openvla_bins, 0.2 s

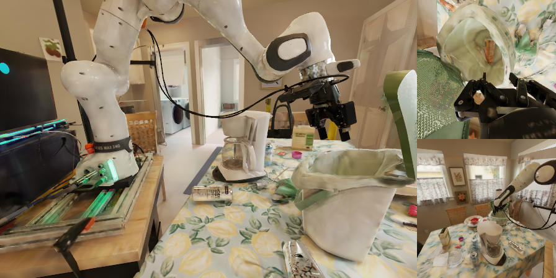R 369 -3 494, 31 94 10, -14 -6 99, 69. Camera 407, -4 -96 -27

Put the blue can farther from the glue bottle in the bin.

128 128 128 128 128 128 205
